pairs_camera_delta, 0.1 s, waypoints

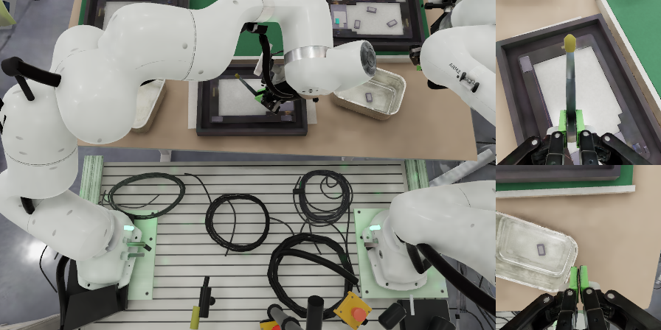R 435 -250 935, 0 13 99, 100 -1 0, 0. L 37 -184 999, -57 6 82, 33 -90 30, 8. Camera 973, 0 -31 -95

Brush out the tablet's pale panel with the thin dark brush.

R: position x=+1 y=+0 z=-1 rotation rx=-0.2 ry=+0.0 rz=+0.0 grip=-1 | L: position x=-46 y=+3 z=+1 rotation rx=-0.1 ry=+0.4 rz=+0.0 grip=-8
